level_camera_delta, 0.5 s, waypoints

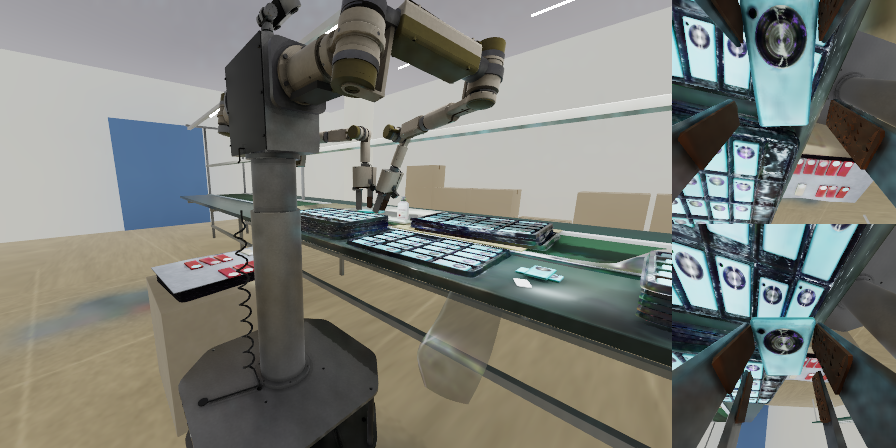R 184 131 1089, -29 94 19, -56 0 -83, 54. L 125 123 1129, 0 100 -1, -59 0 -81, 84. Camera 283, 0 18 98, 100 0 0

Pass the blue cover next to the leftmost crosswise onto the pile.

R602526471498506501489 L500500500500500500499
